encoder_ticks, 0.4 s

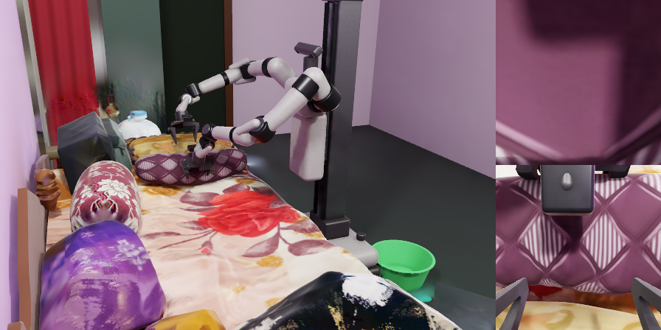R joints -45 76 -46 -91 14 -8 -75, 426 -351 183, -2 40 -92, 100 4 0, 89. L joints -42 -11 -68 -68 8 53 -36, 413 -222 52, 1 -40 -92, -100 -2 -1, 89. Camera 897 1687 819, -33 -88 -34, -93 36 0
1533,2913,1527,1016,2210,1958,1200,89,1565,1927,1278,1279,2144,2649,1639,89

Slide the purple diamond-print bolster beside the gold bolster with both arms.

1524,2919,1524,1005,2215,1968,1195,89,1569,1927,1288,1287,2144,2651,1643,89
